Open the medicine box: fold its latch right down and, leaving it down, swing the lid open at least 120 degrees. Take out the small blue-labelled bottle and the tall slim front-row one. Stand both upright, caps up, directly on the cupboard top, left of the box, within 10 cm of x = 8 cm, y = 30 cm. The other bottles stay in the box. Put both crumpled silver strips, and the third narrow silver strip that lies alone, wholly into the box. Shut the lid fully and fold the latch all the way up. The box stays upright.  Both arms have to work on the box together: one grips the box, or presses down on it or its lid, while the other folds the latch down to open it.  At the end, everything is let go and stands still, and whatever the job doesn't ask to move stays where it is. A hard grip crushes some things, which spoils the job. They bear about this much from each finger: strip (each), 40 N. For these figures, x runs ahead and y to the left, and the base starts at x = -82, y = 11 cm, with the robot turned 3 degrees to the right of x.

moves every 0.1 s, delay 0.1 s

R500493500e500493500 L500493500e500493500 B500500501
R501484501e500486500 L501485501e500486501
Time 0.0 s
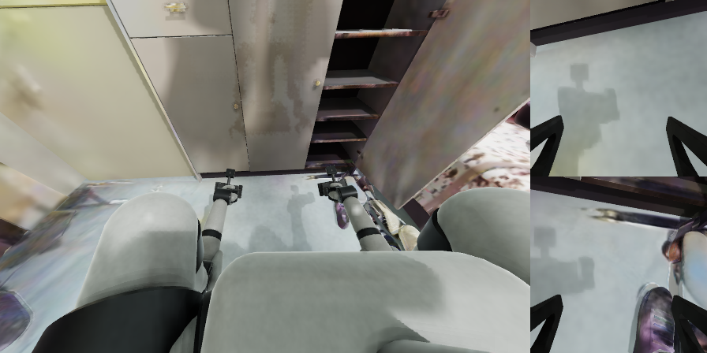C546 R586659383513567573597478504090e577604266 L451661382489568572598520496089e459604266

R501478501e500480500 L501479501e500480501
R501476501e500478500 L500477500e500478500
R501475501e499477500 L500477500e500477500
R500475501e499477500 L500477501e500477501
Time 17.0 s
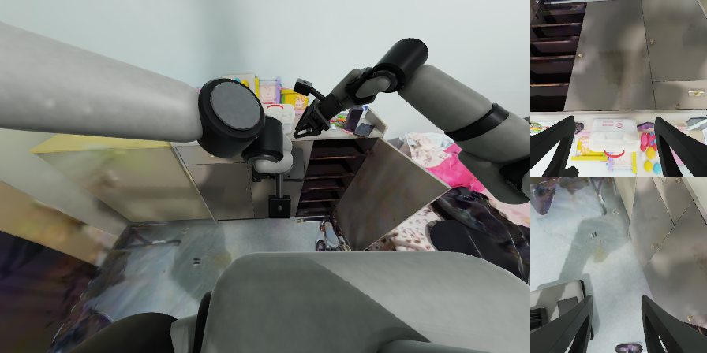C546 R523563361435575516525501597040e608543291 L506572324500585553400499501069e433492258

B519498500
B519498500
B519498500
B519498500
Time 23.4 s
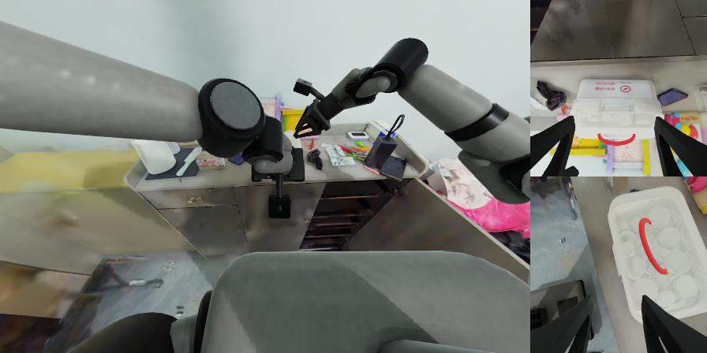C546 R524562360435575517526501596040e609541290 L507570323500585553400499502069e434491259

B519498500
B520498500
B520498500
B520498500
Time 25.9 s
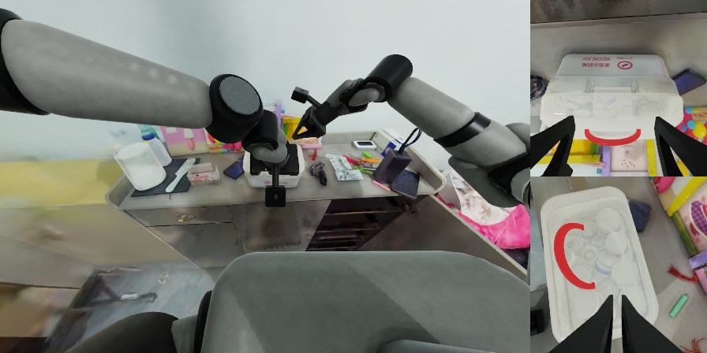C547 R522571358436575518528501596003e606546285 L503576325499588547400498502069e433494261

R498520502 L504511514493502499500e509502520
R499513501 L505508509494502499500
R500511500 L504507506495501498500
R500506500 L504502502498501498500
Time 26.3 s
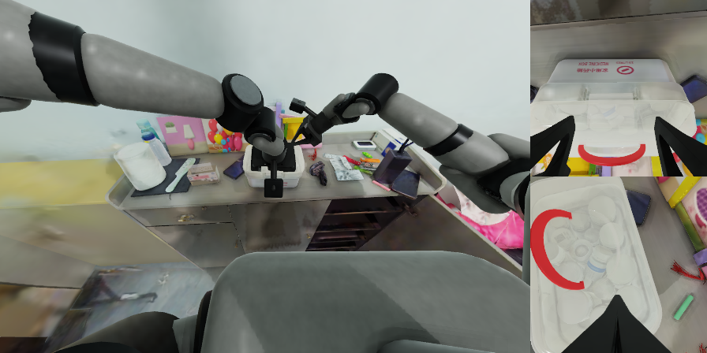C547 R522578359436575518528502596000e605550285 L503581331499592539400497504069e436496268

R500503500 L504500499
L504498499
L503498500
L504498499
L504498499
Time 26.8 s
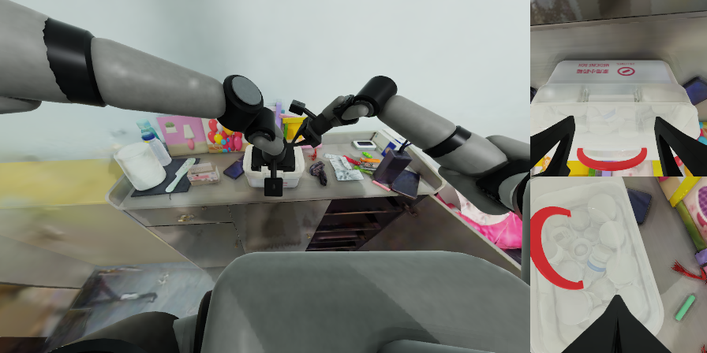C547 R522579359436575518528502596000e605550285 L503581332500592538400498504069e436496269

L502498499
L502498500
L501498500
hold
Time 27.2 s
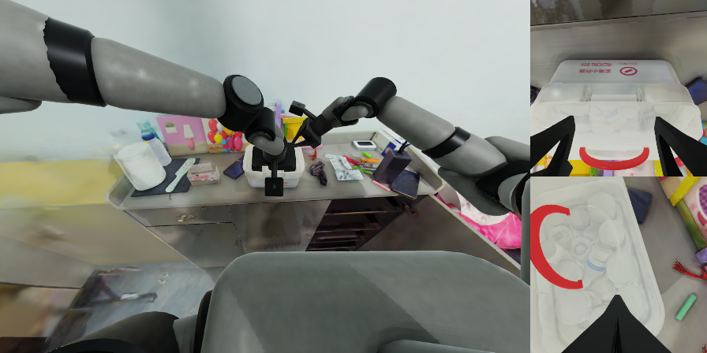C547 R522579359436575517528502596000e605551285 L504581332501592538400499504069e436496269

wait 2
R503506498
R506512495
R507513494 L501504504500500500495
R506509495 L501508508500500500495
R506510495 L501509509
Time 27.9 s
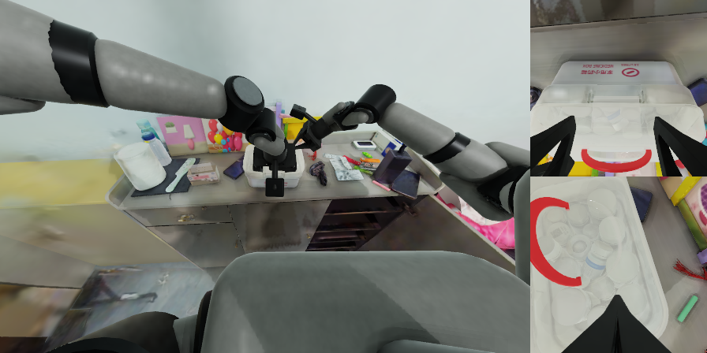C547 R522581359435573519528500596000e606552283 L505582332501593537400500505066e436497270

R507511494 L500507509
R507512494 L501506508
R506513494497500499500 L500504506
R507515493497501499500 L499503506
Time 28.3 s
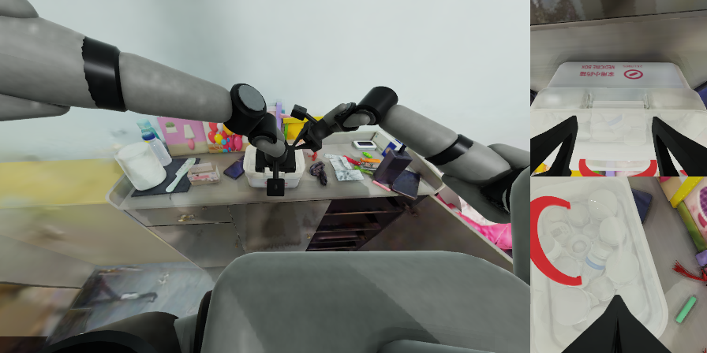C547 R522581359434573520527498596000e607552282 L506585334502593537400500505064e437499273

R508517493496501499500 L499503506
R509520491495501498500 L499504507
R509520492495501498500 L499502505
R509520492495501498500 L498500503500500501480
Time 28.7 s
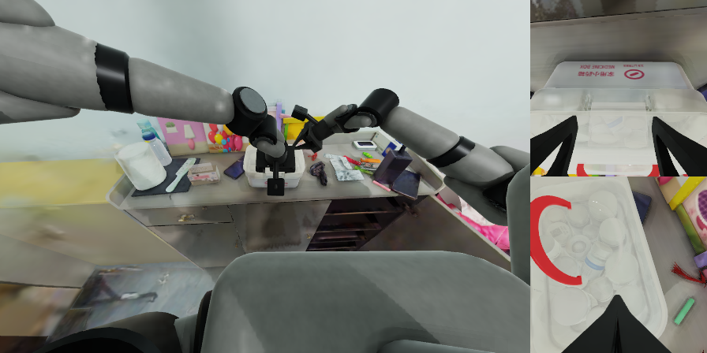C547 R523581359433572521526497596000e608553281 L506587336502593537400500505064e438499275

R508520492494502498500 L498499503501500501480
R508520492494502498500 L499499502501500500491
R507520491493502498500 L500499502501500500494
R507520491493501498500 L499499502501500500494
